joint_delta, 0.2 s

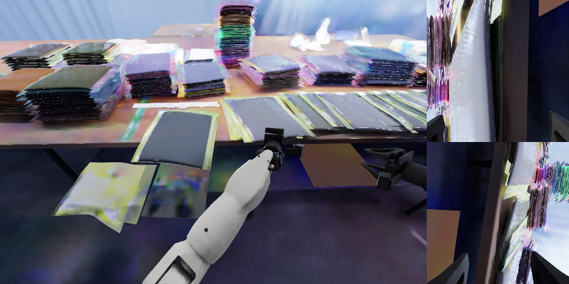R joints 19 -48 -24 110 32 24 33, 551 -459 67, 85 40 -34, 31 15 94, 54. L joints 27 -1 -41 -88 -69 25 37, 691 -195 22, 84 -41 -36, -40 -2 -91, 89. Torso joints -374. Base. Head 0 44. Camera 158 56 513, 73 1 -68, 0 -100 -2

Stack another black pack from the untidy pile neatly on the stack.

R500500500500500500500501 L510498504535508488489501
